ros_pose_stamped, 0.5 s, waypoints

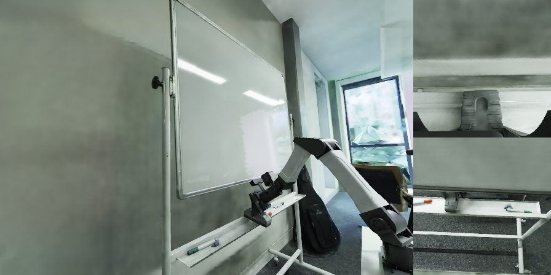R 499 -160 60, 81 -3 -59, -5 -100 -1, 53. Camera 39 686 392, 69 -72 10, -72 -70 -3
pose: {position: {x: 0.4987, y: -0.1603, z: 0.0598}, orientation: {x: 0.891, y: -0.025, z: 0.454, w: 0.005}}
gripper: {position: 0.0528}

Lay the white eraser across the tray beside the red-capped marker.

pose: {position: {x: 0.4988, y: -0.1604, z: 0.0605}, orientation: {x: 0.890, y: -0.025, z: 0.456, w: 0.005}}
gripper: {position: 0.0740}
